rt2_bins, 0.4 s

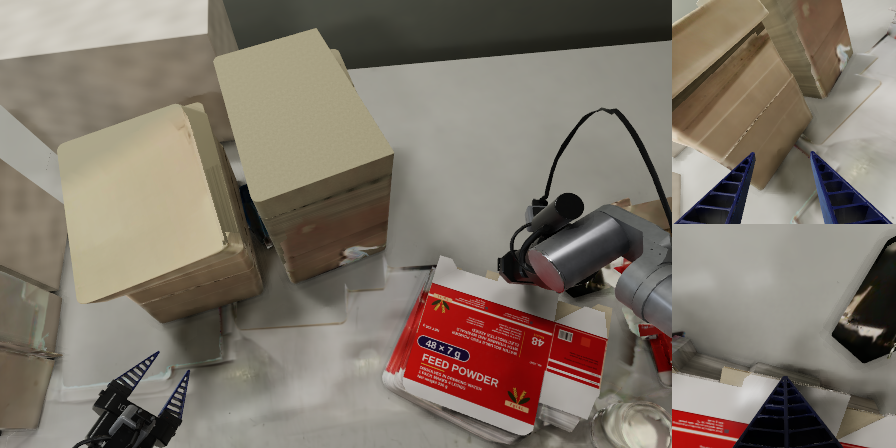R 477 -346 88, 22 -8 -97, -21 -98 3, 0. L 381 286 180, 84 -43 -34, -54 -71 -45, 56. Camera 259 -11 913, 42 0 -91, -11 -99 -6

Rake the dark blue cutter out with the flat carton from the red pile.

0 110 141 126 128 128 128 255 135 69 114 159 84 71 120
